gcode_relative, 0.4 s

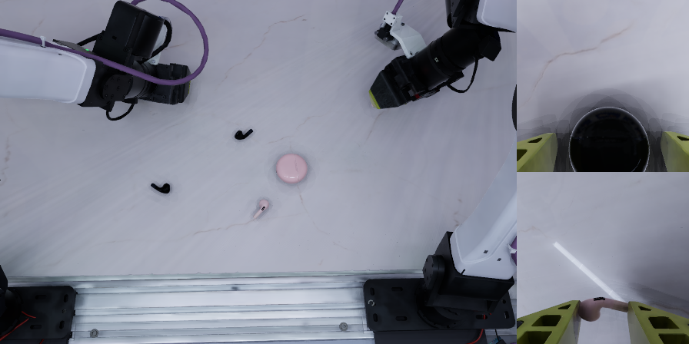R 324 -265 40, 2 50 -86, 50 -75 -43, 32. L 390 111 16, 57 -13 -81, -21 -98 0, 69. Camera -98 -51 706, 41 -1 -91, -2 -100 0

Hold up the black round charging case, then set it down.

T1 G91 G1 X30.3 Y8.2 Z-4.7 A5.7 B-11.6 C9.2 S28.1
T2 G91 G1 X0.4 Y-0.5 Z0.4 A0.0 B-0.4 C0.3 S70.4
